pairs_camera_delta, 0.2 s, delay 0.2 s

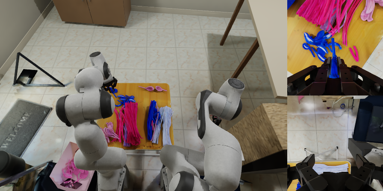R 391 125 1026, -1 54 84, -4 84 -54, 85. L -232 -38 1289, 17 63 76, -86 47 -20, 12. Camera 1247, -1 -53 -85

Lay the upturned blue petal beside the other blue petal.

R: position x=+0 y=+0 z=+0 grip=+1 | L: position x=-48 y=+24 z=+119 rotation rx=-5.1 ry=-4.3 rz=-9.2 grip=-12
